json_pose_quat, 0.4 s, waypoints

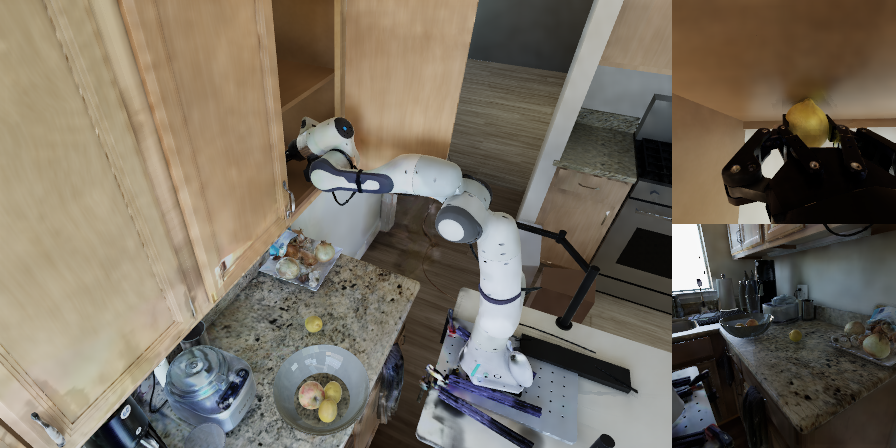R 826 -103 536, 80 -12 -59, 15 99 0, 51. Camera 114 932 1273, 33 -70 -64, -91 -42 0
{"arm": {"position": [0.826, -0.103, 0.536], "rotation": [0.452, 0.068, 0.889, -0.034], "gripper": 0.051}}

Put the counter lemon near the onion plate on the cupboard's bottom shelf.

{"arm": {"position": [0.828, -0.108, 0.532], "rotation": [0.453, 0.068, 0.888, -0.033], "gripper": 0.080}}
